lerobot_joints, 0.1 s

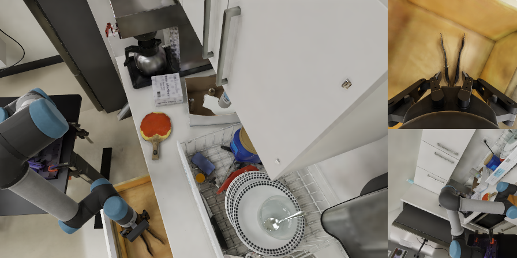R joints -230 -39 109 -172 -90 0, 501 -386 -124, 14 -17 -98, -77 -64 0, 55. Camera 730 -513 1076, 4 45 -89, 100 -7 0
{"j1.pos": -229.8, "j2.pos": -39.2, "j3.pos": 108.8, "j4.pos": -172.3, "j5.pos": -90.1, "j6.pos": 0.2, "grip.pos": 65}

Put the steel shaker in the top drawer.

{"j1.pos": -229.8, "j2.pos": -41.5, "j3.pos": 109.4, "j4.pos": -170.7, "j5.pos": -90.1, "j6.pos": 0.1, "grip.pos": 65}
